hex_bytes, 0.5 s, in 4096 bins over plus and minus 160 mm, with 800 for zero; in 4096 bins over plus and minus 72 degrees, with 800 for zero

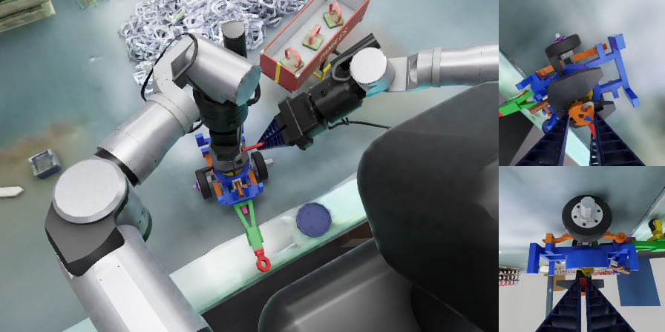R 27 786 345, -73 63 -27, 33 -3 -94, 8. L -36 760 325, 1 100 -4, 6 4 100, 33. Camera 918, 0 94 35, 100 0 0

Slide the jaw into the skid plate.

8027FB7FE800800800FFF7F480586280680B7F2FFF
